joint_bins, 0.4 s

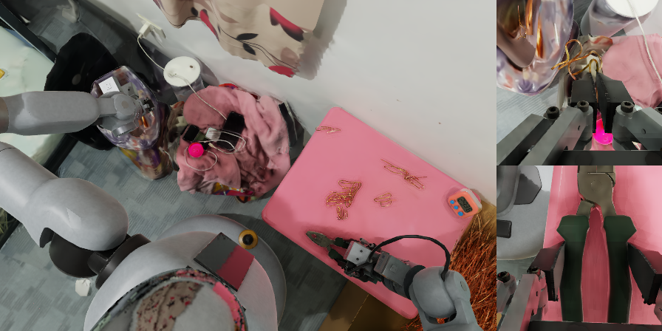R joints -161 -3 101 121 22 -12 -54, 257 -221 650, -6 47 -88, 99 12 -1, 52. L joints 28 1 55 -111 -144 -16 -34, 284 489 510, 30 17 -94, 85 -49 19, 7. Camera 154 7 1669, 14 10 -98, 58 -81 0

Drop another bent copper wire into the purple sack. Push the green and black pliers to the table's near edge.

128 128 128 128 128 128 128 31 138 101 137 190 122 136 139 0
